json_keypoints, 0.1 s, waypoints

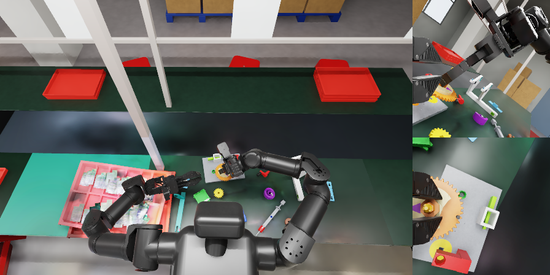R 445 -51 136, 31 17 -94, 50 -87 0, 27. L 379 90 187, 35 -94 -5, -54 -16 -83, 19. Camera -89 12 1319, 53 3 -85, 3 -100 -2
{"right": {"points": [408.3, -71.9, 248.0, 433.5, -30.6, 135.7, 456.7, -71.4, 135.8]}, "left": {"points": [337.4, 202.8, 192.8, 368.6, 87.4, 170.7, 389.8, 93.5, 202.9]}}

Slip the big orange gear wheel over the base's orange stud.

{"right": {"points": [447.3, -64.9, 203.2, 484.8, -45.3, 90.4, 489.2, -64.8, 90.3]}, "left": {"points": [331.6, 207.1, 198.4, 371.4, 96.2, 168.1, 399.5, 106.3, 194.0]}}
